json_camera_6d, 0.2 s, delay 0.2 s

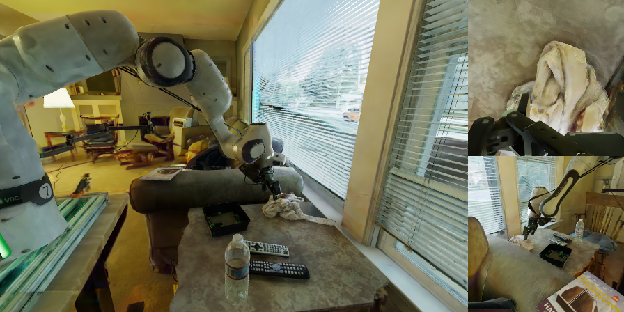R 166 181 876, 21 89 40, -40 -30 87, 88. Camera 520, 2 -96 -28
{"arm": {"position": [0.166, 0.181, 0.876], "rotation": [-0.893, 0.341, -0.295, -0.400, -0.296, 0.867], "gripper": 0.088}}

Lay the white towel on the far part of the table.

{"arm": {"position": [0.172, 0.209, 0.887], "rotation": [-0.893, 0.338, -0.296, -0.399, -0.293, 0.869], "gripper": 0.088}}
